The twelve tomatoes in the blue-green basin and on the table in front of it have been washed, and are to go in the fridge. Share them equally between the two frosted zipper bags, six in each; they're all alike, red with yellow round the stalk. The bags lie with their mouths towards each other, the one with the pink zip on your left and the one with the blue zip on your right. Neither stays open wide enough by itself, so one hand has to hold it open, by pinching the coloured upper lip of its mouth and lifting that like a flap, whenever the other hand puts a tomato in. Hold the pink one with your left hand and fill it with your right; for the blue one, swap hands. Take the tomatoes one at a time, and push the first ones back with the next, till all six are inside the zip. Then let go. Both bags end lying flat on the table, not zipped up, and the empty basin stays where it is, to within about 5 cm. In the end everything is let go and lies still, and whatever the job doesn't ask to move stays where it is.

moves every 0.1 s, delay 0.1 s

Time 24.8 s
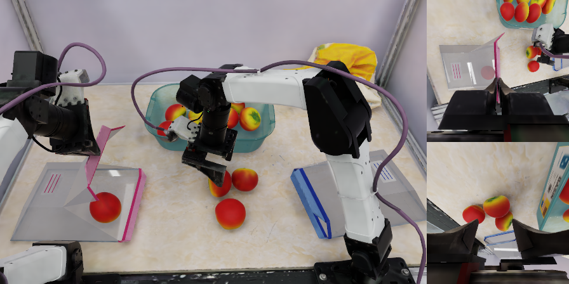C544 R504668396486599500527504596086 L438634382523576561597477492004

R499498500
R499498500
R499498500
R499498500
R500498499
R500498499
R500498499
R500498500
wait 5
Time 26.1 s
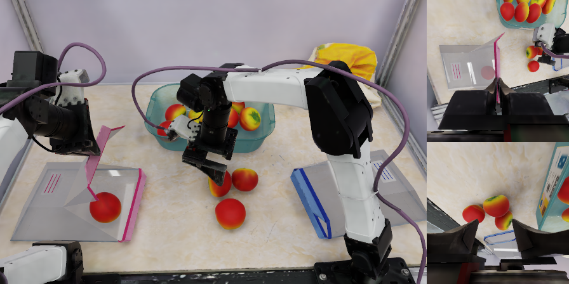C544 R504668396486599501527503596086 L438634382523576561597477492004

hold
R500502499
R502512500502505501500
R504522501504509503500
R502529502504508503500
R496528506504507504500
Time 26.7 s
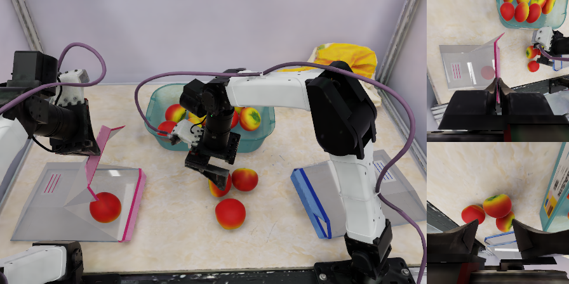C544 R506672394486599501529503596086 L438634382523576561597477492004

R489525511504505505500
R490525510503504504500
R492525508502503502500
R493526506501503501500
R495525504
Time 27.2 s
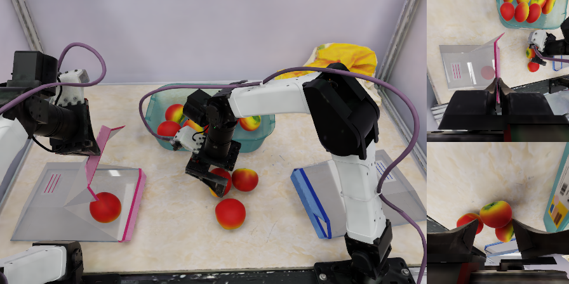C544 R505677396482598505532501595086 L438634382523576561597477492004

R497525503499503499500
R499521501498502498500
R499518501498502498500
R500516501498502498500
R500515501498502498500
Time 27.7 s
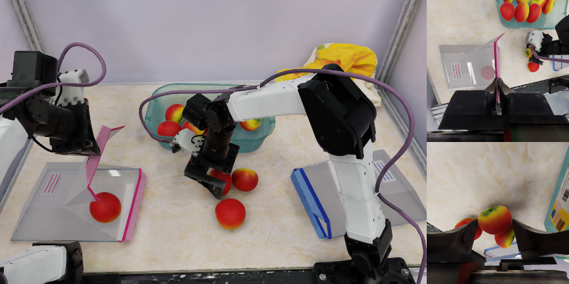C544 R504681397481598506532500595086 L438634382523576561597477492004

R500515500498502498500
R500515500498502498500
R500513500
R500507501
R500501501500501500460
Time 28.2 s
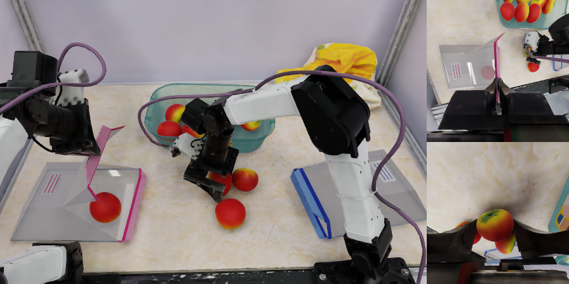C544 R504684396483598504533502594086 L438634382523576561597477492004

R500498501501501501460
R500498501501500500460
R500498501501500500460
R500498501501500500460
R500498501501500500460
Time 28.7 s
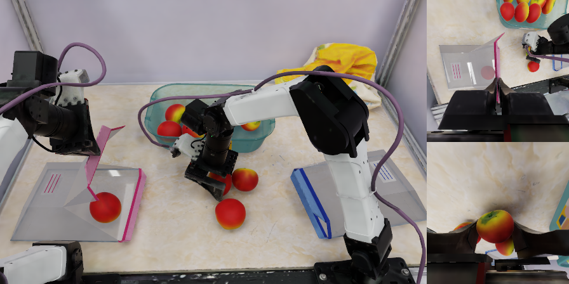C544 R504685397483598504534502594071 L438634382523576561597477492004

R500498501
hold
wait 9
R500492500500499503490
R499485500501499506490
R497470499503497513490
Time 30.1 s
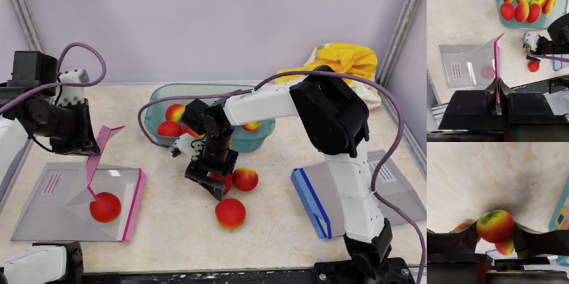C544 R504685397483598505534501594071 L438634382523576561597477492004

R494456500504496520490
R480442500506493528490
R466435500507491533490
R450438496508489537490
R441444492507488539490
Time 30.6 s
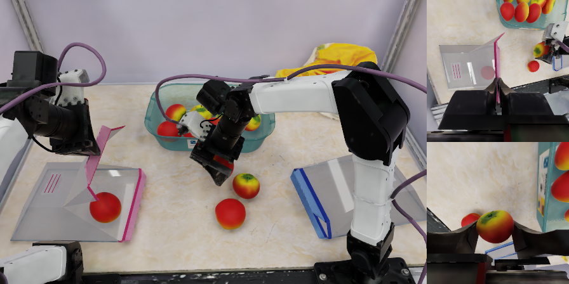C544 R502668397460591512533502594071 L438634382523576561597477492004

R433450488507487540490
R425451486508486542490
R418458485508487543490
R416463487509488543490
R420477491509489541490
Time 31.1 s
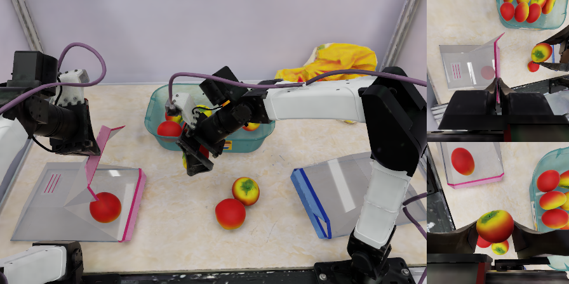C544 R484656393427567513522505598071 L438634382523576561597477492004

R425487494509490538490
R432504498508490535490
R439515498508491532490
R443515499508492529490
R443509499509492527490
